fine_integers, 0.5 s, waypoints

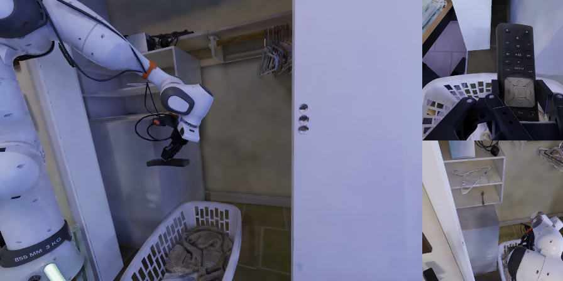R 411 22 633, -27 57 -78, 89 46 3, 47. Camera 81 -621 849, 67 71 -21, 71 -70 -10
41115,2151,63347,-13004,-21676,-4938,4673

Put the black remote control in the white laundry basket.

40404,-1349,55956,-12944,-21914,-4931,649
